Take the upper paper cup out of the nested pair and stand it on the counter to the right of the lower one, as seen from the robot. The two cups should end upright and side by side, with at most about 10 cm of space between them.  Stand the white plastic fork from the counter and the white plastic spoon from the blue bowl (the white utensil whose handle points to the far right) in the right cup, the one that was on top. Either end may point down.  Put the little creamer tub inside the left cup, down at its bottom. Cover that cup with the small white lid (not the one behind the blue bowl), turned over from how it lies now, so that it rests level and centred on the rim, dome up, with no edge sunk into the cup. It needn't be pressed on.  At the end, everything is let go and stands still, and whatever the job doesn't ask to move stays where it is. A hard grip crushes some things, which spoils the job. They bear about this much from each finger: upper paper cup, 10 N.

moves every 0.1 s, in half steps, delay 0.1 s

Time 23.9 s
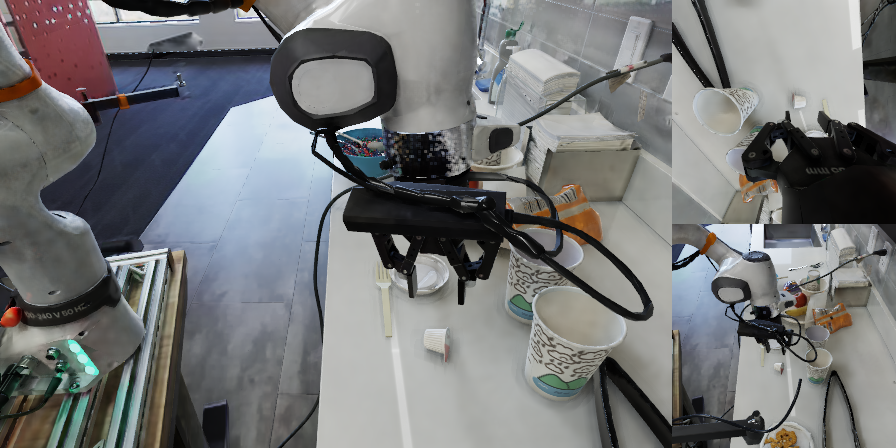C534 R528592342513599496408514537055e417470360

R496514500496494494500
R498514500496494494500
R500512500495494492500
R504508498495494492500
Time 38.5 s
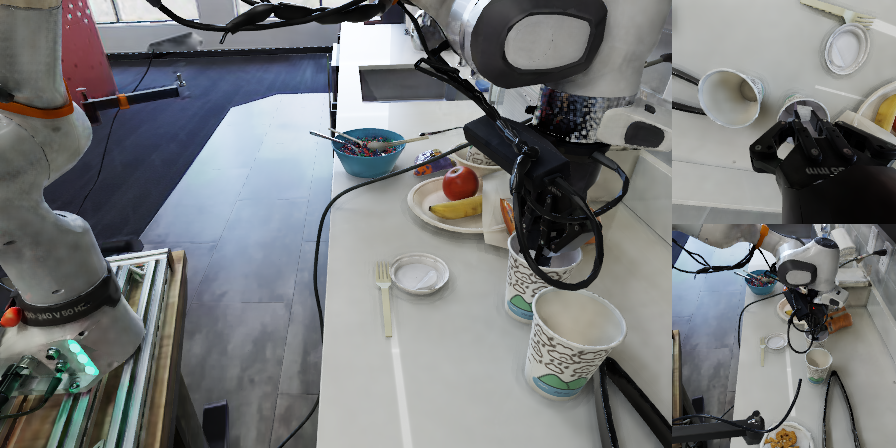C534 R563591357498600501478499598026e450486360

R518532499
R516532499
R516526499
R516520499
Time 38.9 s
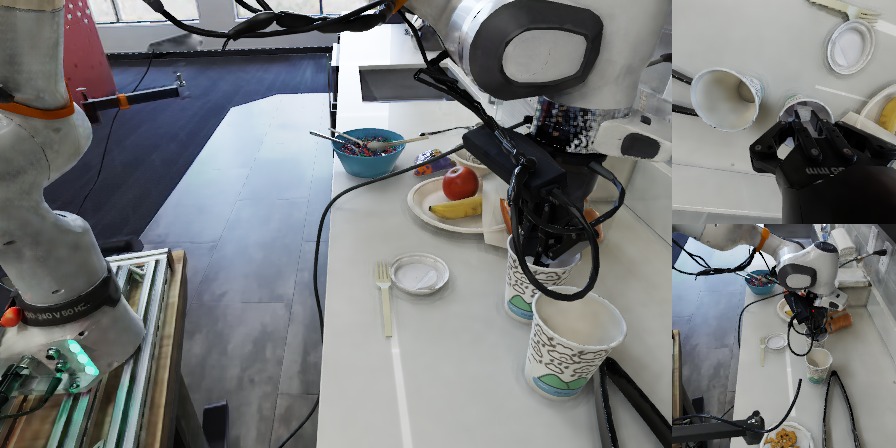C534 R563593357498600501478499598026e451487360

R518514499
R518510499
R514510499
R512506499
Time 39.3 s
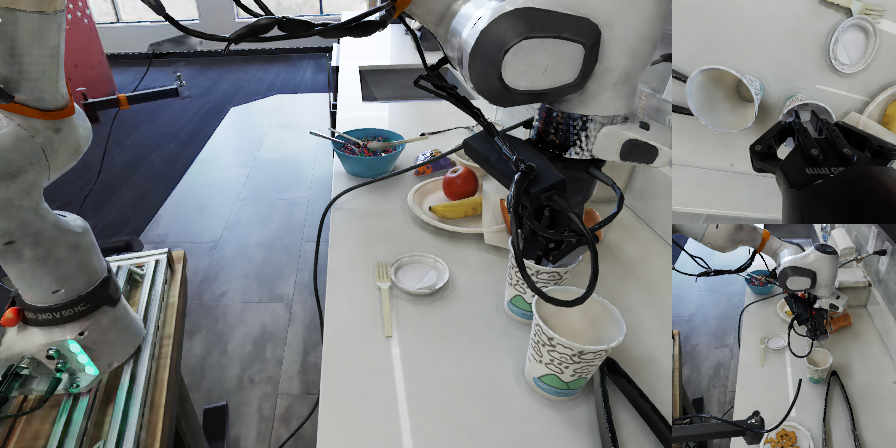C534 R564595357499600501478499598026e451487360

R510504499
R508500499
R506498500
hold
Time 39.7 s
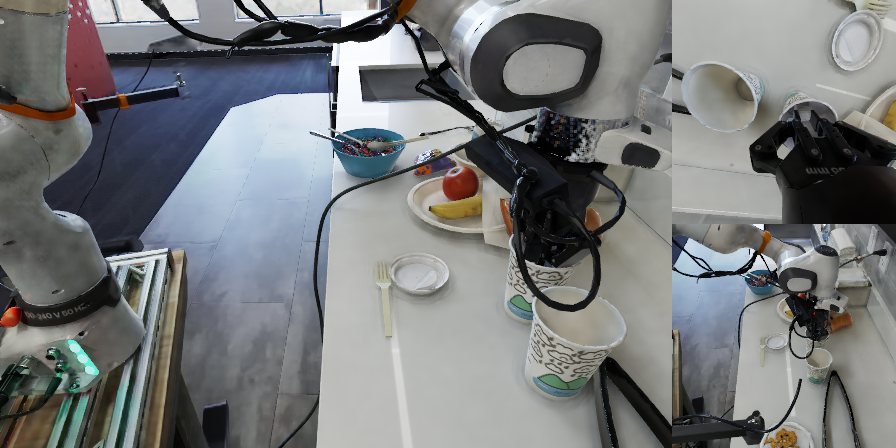C534 R565595357500600501478499598026e452488360

hold
hold
hold
hold
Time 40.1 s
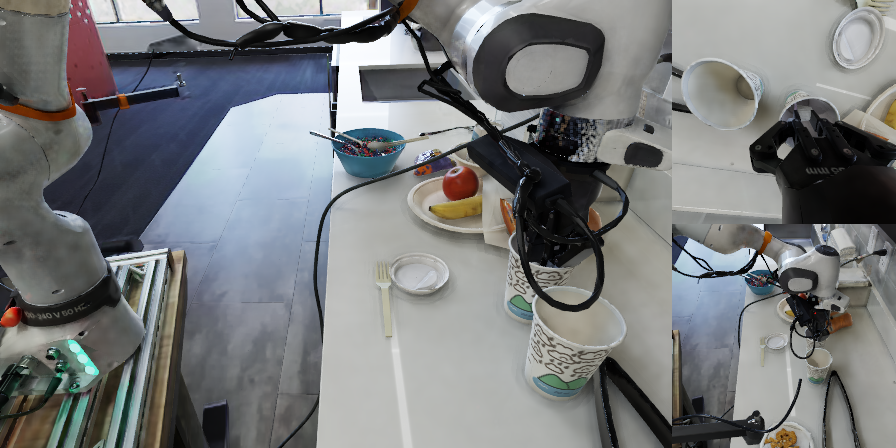C534 R565595357500600501478499598026e452488360

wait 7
R496500498
hold
hold
hold
R498498500500500500514
R498498500500500500506
R498498500500500500507
